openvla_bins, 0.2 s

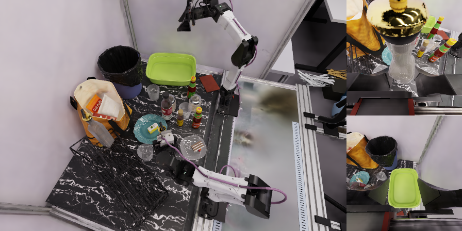R 37 -522 978, -96 5 28, 11 -85 52, 86. L -44 112 828, -22 -71 67, 97 -22 9, 55. Camera 972, 0 -52 -86

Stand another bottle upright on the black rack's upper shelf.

128 128 128 128 128 128 255 123 112 102 129 123 119 44
